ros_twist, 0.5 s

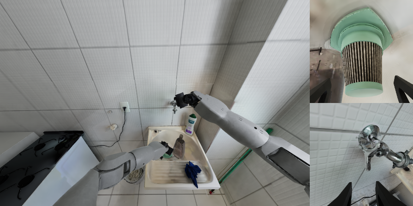R 750 -102 435, 78 24 -58, -50 -33 -80, 30. L 658 -44 -83, 40 -24 -88, 62 78 6, 84. Base. Camera 149 61 799, 85 1 -53, 0 -100 -2

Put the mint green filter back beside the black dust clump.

right_twist: {linear: {x: 0.000, y: 0.000, z: 0.000}, angular: {x: 0.00, y: 0.00, z: 0.00}}
right_gripper: {position: 0.030}
left_twist: {linear: {x: 0.011, y: -0.006, z: -0.026}, angular: {x: 0.00, y: -0.01, z: 0.00}}
left_gripper: {position: 0.085}
cmd_vel: {linear: {x: 0.000, y: 0.000}, angular: {z: 0.000}}
